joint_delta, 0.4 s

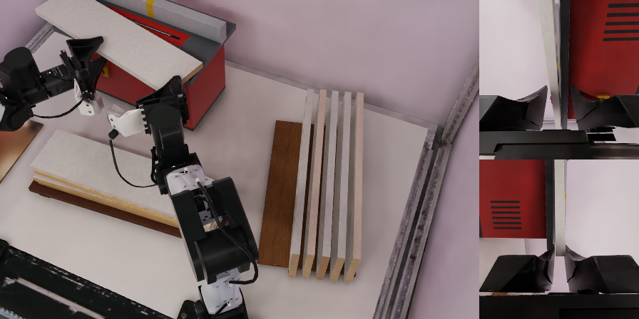R joints 39 85 41 42 6 -90, 383 -64 249, 84 54 -3, 2 2 100, 15. L joints -17 90 41 47 24 91, 437 136 236, 75 -66 -1, -1 1 -100, 48. Camera -309 -439 1073, 55 18 -82, 31 -95 0

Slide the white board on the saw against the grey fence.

R536494478529577507485 L500499500500500500501
